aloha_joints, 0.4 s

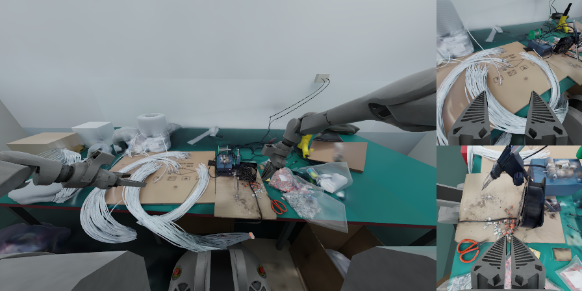R joints 45 -41 -151 -73 58 0 56, 422 -266 75, 1 30 -95, 100 -3 0, 11. L joints 96 54 -43 -119 -25 59 -57, 333 419 144, 61 -36 -71, -50 -87 0, 119. Base. Camera -129 24 586, 88 -2 -47, -2 -100 1
[1.676, 0.934, -0.752, -2.071, -0.435, 1.033, -0.990, 0.99, 0.789, -0.714, -2.644, -1.269, 1.011, -0.008, 0.971, 0.09, 0.000, 0.000, 0.000]

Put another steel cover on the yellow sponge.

[1.676, 0.934, -0.752, -2.071, -0.435, 1.033, -0.990, 0.99, 0.697, -0.710, -2.595, -1.094, 1.144, -0.131, 0.957, 0.06, 0.000, 0.000, 0.000]
